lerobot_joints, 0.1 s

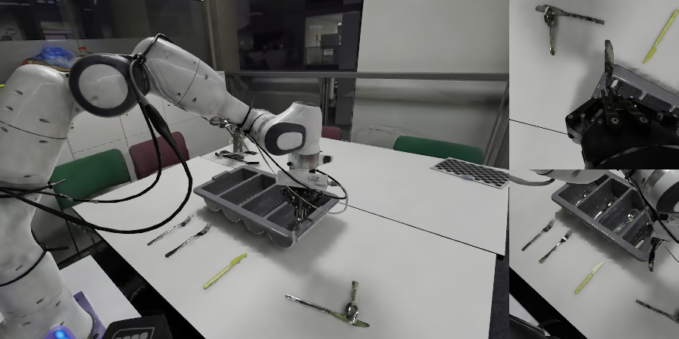R joints -17 35 -6 -92 5 124 -50, 629 -260 152, -5 2 -100, -42 91 4, 10. Camera 35 -645 639, 66 63 -42, 67 -74 -6
{"j1.pos": -17.2, "j2.pos": 35.0, "j3.pos": -6.3, "j4.pos": -92.0, "j5.pos": 5.4, "j6.pos": 124.2, "j7.pos": -49.9, "grip.pos": 11}

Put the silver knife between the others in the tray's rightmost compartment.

{"j1.pos": -13.4, "j2.pos": 39.8, "j3.pos": -7.8, "j4.pos": -83.4, "j5.pos": 6.6, "j6.pos": 121.7, "j7.pos": -35.3, "grip.pos": 0}
